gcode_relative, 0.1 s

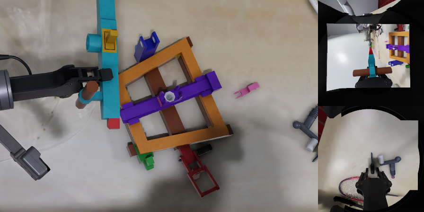R 309 -400 22, -4 5 -100, 76 65 0, 31. L 359 183 281, 26 -95 -17, -1 18 -98, 22. Camera 178 198 848, 24 -18 -96, 1 -98 18

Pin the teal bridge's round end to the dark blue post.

T1 G91 G1 X0.4 Y-0.3 Z-2.6 A0.0 B0.0 C0.0 S32.6
T2 G91 G1 X0.0 Y0.0 Z0.0 A0.0 B0.0 C0.0 S10.4
